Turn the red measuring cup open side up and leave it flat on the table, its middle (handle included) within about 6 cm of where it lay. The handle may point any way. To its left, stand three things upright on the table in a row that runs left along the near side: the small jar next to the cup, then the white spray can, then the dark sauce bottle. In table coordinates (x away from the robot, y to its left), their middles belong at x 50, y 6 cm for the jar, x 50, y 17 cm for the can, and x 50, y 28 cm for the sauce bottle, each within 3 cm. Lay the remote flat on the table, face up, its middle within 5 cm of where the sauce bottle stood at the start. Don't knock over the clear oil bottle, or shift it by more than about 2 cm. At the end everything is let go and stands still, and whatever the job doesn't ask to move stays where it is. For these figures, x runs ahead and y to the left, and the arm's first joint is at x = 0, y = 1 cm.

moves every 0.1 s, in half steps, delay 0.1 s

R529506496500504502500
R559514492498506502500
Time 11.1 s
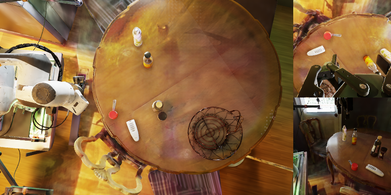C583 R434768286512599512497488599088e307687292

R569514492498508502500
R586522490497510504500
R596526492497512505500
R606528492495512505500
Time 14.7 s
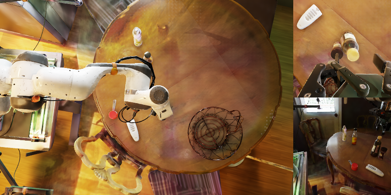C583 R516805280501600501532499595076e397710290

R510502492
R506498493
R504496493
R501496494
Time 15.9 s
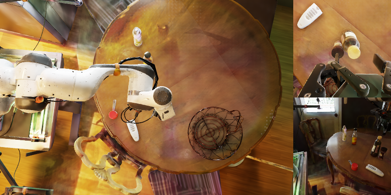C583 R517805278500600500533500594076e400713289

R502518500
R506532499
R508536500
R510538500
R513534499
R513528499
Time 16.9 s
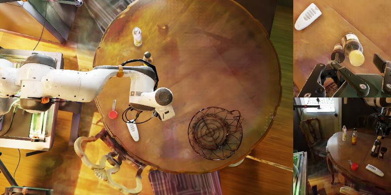C583 R517813278497600500533501594076e402716289

R510518500
R508518500
R508512500
R508508500
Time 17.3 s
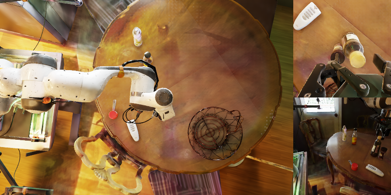C583 R518816278497600500533501594076e403717289

R508504500
R508502500
R508502500
R508502500
R504502501499500496460
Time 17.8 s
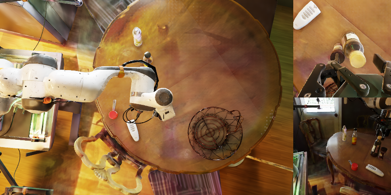C583 R518816278498600500533501594076e403717289

R500504500500500498460
R496504501500500500460
R496502501500500500460
R496500501500500500460
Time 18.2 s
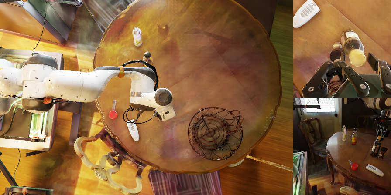C583 R519816278500600500533500594051e403717289

R496498501500500500460
R496498501500500500463
R496498501500500500466
R496498501500500500466
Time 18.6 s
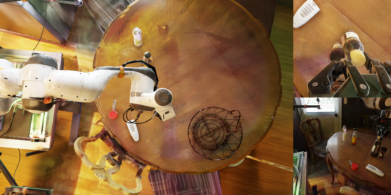C583 R519817278500600500533500594034e403717289

R496498501500500500466
R496498501
R496498501
R496498501
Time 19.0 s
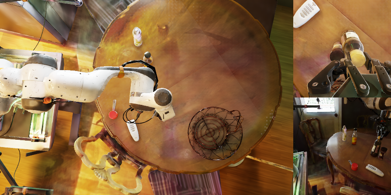C583 R519817278500600500533500594034e403717289

R498498502
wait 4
R492470511
R485442521
R470434545
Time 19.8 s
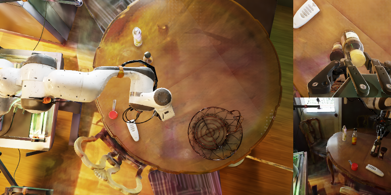C583 R518816279500600500533500595034e402716290

R458428563
R445432574
R455448556
R452460555
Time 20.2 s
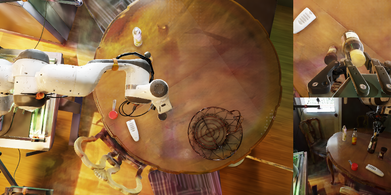C583 R514810288500600500533500594034e398710292

R452470555
R450474563
R467476550
R466474556
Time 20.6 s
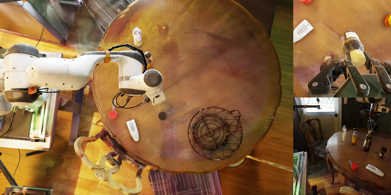C583 R506808297497600500533501594034e392704295

R465474560
R459476569
R470474553
R470474557
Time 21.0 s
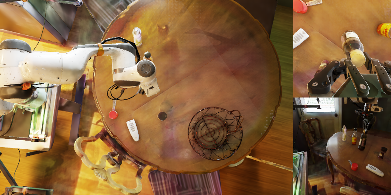C583 R499809306497600500533501594034e388700298

R467474559
R463474568
R474474554
R472474557
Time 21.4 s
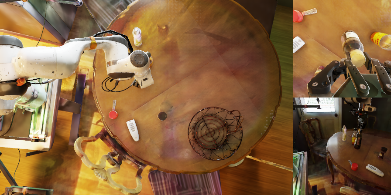C583 R492809315497600500533501594034e383697300

R469474559
R463474568
R475474552
R474474556
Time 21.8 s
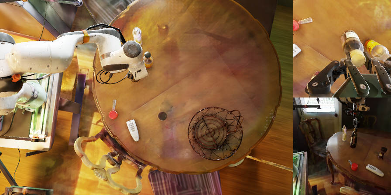C583 R485809325497600500533501595034e379695302

R471472559
R465474568501500494490
R476472554
R474474556501500494490
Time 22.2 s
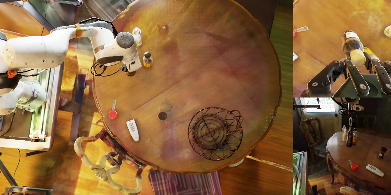C583 R478809334497600500533501595034e375693303

R471474559499500494490
R465476568499500494490
R476476554502500492490
R481488551502500492490
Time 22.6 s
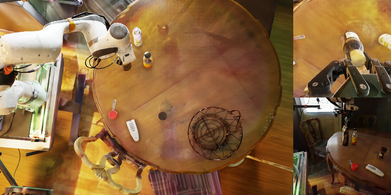C583 R471809342496600499532502595034e372691304

R487498540502502492490
R490504537501502494490
R495504536501500494490
R504496529501500494490
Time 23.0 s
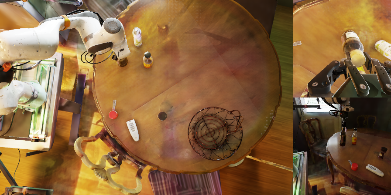C583 R466812348497600499533502594034e370690305

R514496521501500494490
R521498515502500492490
R526500512502500492490
R527502510501500494490
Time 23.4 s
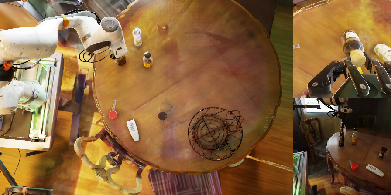C583 R463815350497600499532502595034e370690306

R526504512
R528504512
R530504512
R530500512
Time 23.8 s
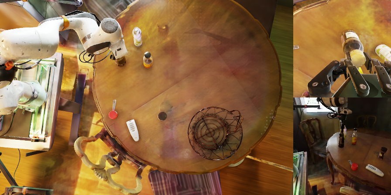C583 R463817350497600499532502595034e371691306

R530500512
R530500512
R530500512
R526500512
R522498511
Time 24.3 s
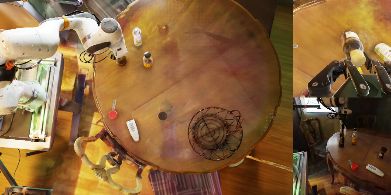C583 R464817350499600499532501595034e371691306

R517498508
R509498504
R504498501
hold
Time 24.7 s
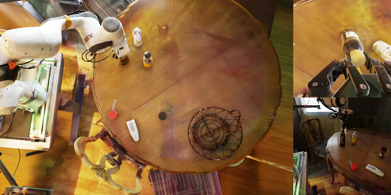C583 R467817352500600500533500595034e373692307

R496498497
R495498497
R495498497
R495498497500500500530
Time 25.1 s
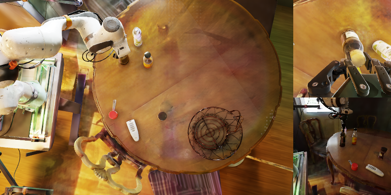C583 R467817352500600500533500595034e373692307

R495498497500500500530
R495498497500500500530
R495498497500500500523
R495498497500500500515
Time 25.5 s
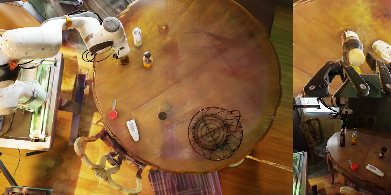C583 R467817352500600500533500595053e373692307

R495498497500500500506
R495498497
R495500497
R495500497
R495502497
R494502499
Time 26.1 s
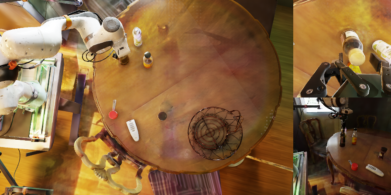C583 R467816351500600500533500595064e373692307

R496500499
hold
R502466502502506502500
R505434503503512507500
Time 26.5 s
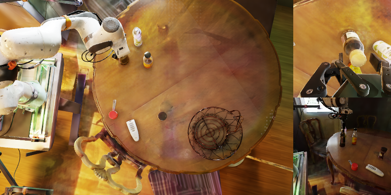C583 R467816351500600500533500594064e372692307

R536416514505526513509
R570408529510538519509
R588442549512540519513
R597482565512538519506
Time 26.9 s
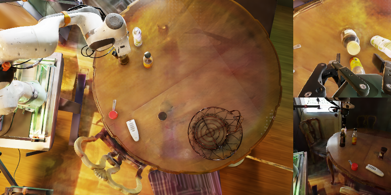C583 R470804351496600502544500590073e372691306

R595520575512536521500
R583540591512534521505
R572544597512532519505
R559536596513528517500
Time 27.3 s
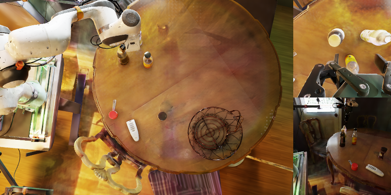C583 R481802359490599508560499580082e381697309

R547526590511524515500
R537518577510520512500
R529514567508516512500
R523514558508514510500
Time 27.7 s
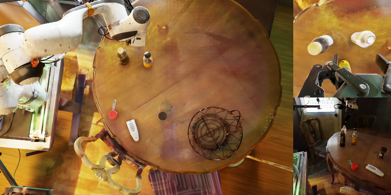C583 R486805369487598514569499572084e389705313

R518514551506512509500
R515516544507510508500
R514514542507508508500
R512514541507508508500
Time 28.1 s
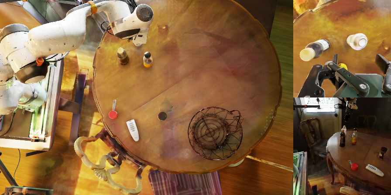C583 R488806374486598516573499568084e391707314

R512514541507508508500
R509514537505506507500
R508514532505504507500
R506514528503502507500
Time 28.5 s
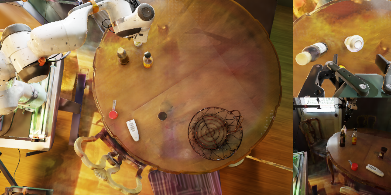C583 R489806376485597518575499566084e393709315

R505512524503502505500
R506512522503502505500
R504512521503502505500
R505512517
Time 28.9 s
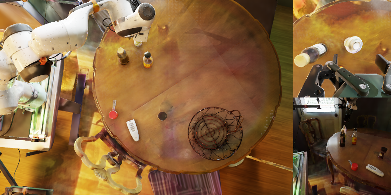C583 R489806378484597519576500566084e393710316

R506510511
R505504505
hold
R501496496
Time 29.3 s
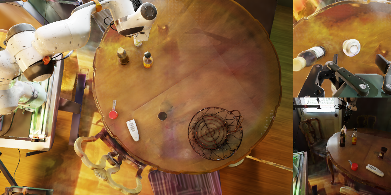C583 R489808380483596520576500565084e395712317

R499496496
R497498495
R496498497
R496498497
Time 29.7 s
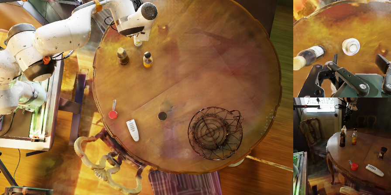C583 R490808380483597520576500565084e395712317

R496498499
R496498497
R496498497
R496498497
R496498497
R496498497
R496498497
R496500497
R496500499
R496502499
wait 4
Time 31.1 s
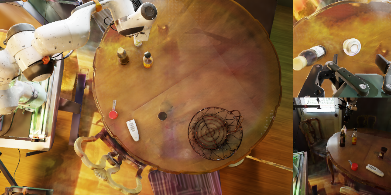C583 R489808379483597519576501565084e395712317

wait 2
R494528509
R487554516
R488552516
R490562516
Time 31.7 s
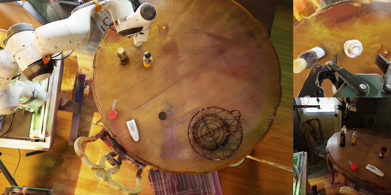C583 R487811380482597519576501565084e395712317

R497562516
R503558515
R505556513
R507550514
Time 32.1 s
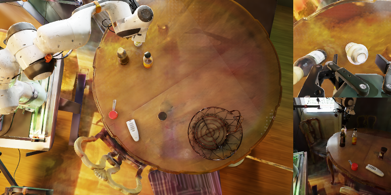C583 R485818381482597518576502565084e395713318

R509544514
R509536514
R510532512
R510530512
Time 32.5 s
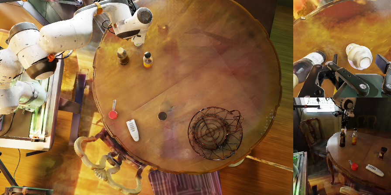C583 R484824381482597518576502565084e396714319

R512530513
R512528513
R512526513
R512524513
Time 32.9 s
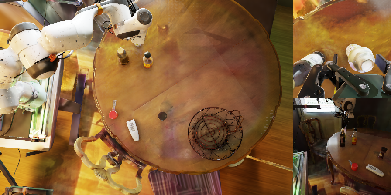C583 R484826382482597518576502565084e396715320

R512520513
R512516513
R512514513
R512512511
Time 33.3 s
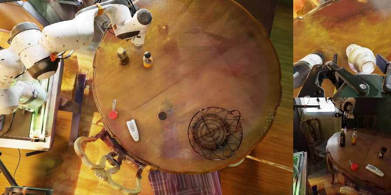C583 R484827382482597518576502565084e397716320

R510512510
R509508508
R507504506502498500460
R507498506502498500460
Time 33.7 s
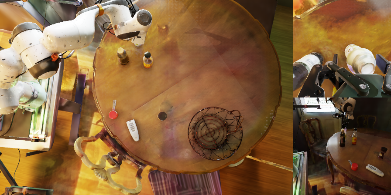C583 R485829383483597519576501565083e397717320

R505496505502498500460
R502496502500500500460
R498498500500500502460
R496500499500500502460
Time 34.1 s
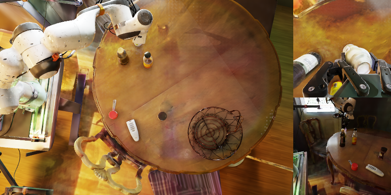C583 R486829383484597520576500565054e398717320

R496500499500500502460
R496500497500500502460
R496500497
R496500497
R496500499
R496500499
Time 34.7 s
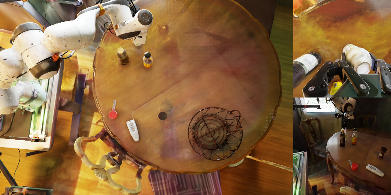C583 R486829383483597520576500565053e398717320

R496500499
hold
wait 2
R498468498
R498438498
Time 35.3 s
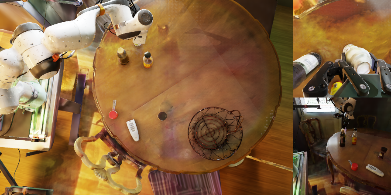C583 R485829384482596520575500566053e398717320

R501392494
R504354493
R504328480
R504320472
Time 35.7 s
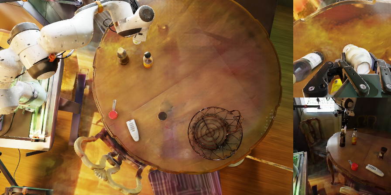C583 R485818384481596520575501567053e396714319

R503328456
R504338444
R506354424
R509364410
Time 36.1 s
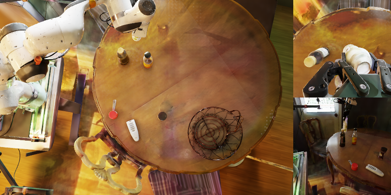C583 R486793378481596520575501566053e391707315

R512380392
R513392378
R511418382
R507438389
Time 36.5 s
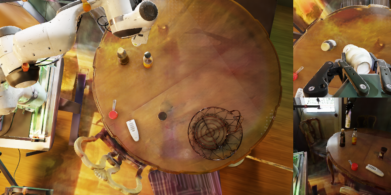C583 R487776363481596520576501565053e387702309

R503454398
R498470430
R488490432
R476506428
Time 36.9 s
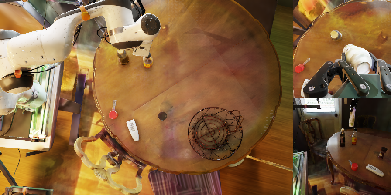C583 R489771349481596520576501565053e385700305

R467516413
R462534416
R458548426500500492490
R454560439500500492490
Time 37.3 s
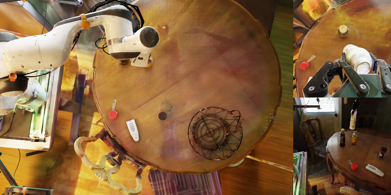C583 R486775339479596519575503566053e383697302

R462544459500500490490
R460548469500502490490
R459552471502502490490
R455564470502502490490
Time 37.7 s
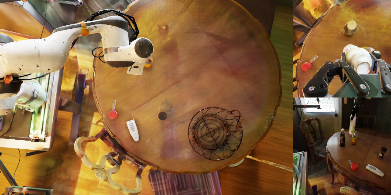C583 R481785333479596519575504566053e379694300

R465548474502502490490
R464550476502502490490
R462552478502502490490
R458562477502502490490
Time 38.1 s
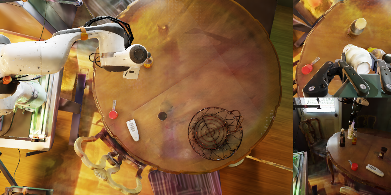C583 R475795331478596518575504566053e377693300

R465544480504502491490
R465548480504502491490
R468552479504502491490
R464562476502502490490
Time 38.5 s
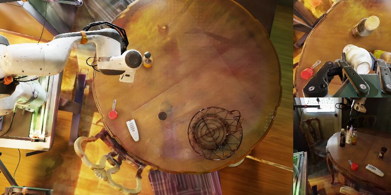C583 R470806329478596518575504566053e376692299

R472544480502502490490
R475548482502502490490
R481546484502502490490
R485546485502502490490
